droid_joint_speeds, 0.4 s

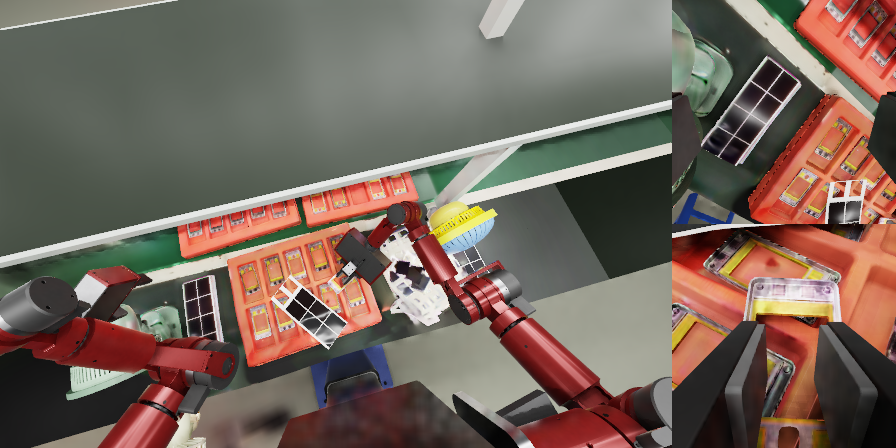R joints 149 -100 -94 -31 39 103 -105, 361 -58 84, -34 58 -74, 86 51 0, 21. L joints -138 -113 88 -113 36 142 -23, 419 430 299, 27 1 -96, 64 -75 17, 78. Camera 275 -8 904, 30 -8 -95, -25 -97 0

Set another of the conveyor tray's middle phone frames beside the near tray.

[-0.01, 0.01, 0.00, 0.03, 0.00, -0.04, -0.03, 0.80, 0.00, 0.00, 0.00, 0.00, 0.00, 0.00, 0.00, 0.00]
